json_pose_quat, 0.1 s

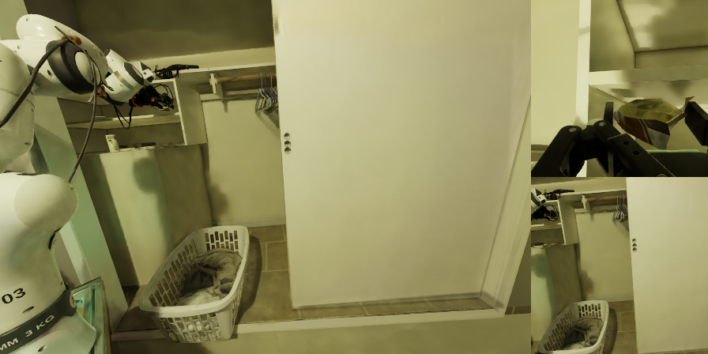R 656 -528 1037, 48 -74 -48, 84 54 0, 68. Camera -513 -157 826, 70 -67 -23, -71 -70 -9
{"arm": {"position": [0.656, -0.528, 1.037], "rotation": [0.449, 0.413, 0.754, -0.244], "gripper": 0.068}}

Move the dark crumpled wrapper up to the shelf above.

{"arm": {"position": [0.674, -0.538, 1.035], "rotation": [0.450, 0.404, 0.761, -0.236], "gripper": 0.029}}
